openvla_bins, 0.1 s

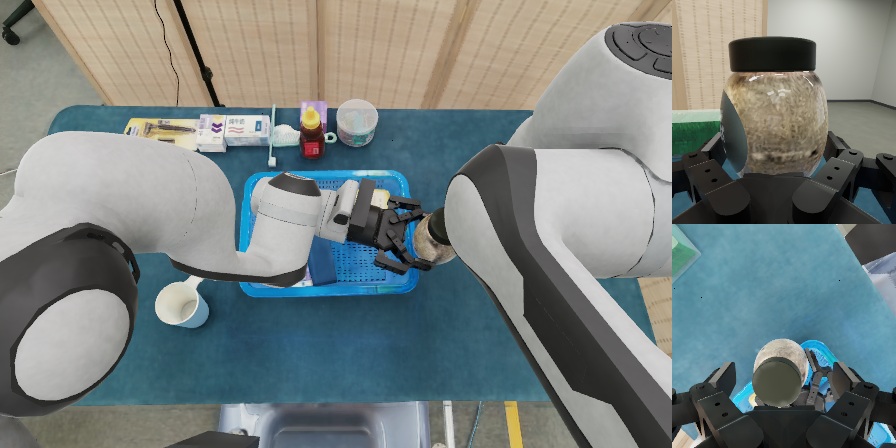R 214 9 558, 0 38 92, -61 73 -31, 85. L 176 34 697, 96 26 -4, -25 86 -44, 82. Camera 826, 2 -39 -92

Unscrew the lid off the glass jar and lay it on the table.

127 126 129 128 129 130 255 129 128 128 128 130 128 125
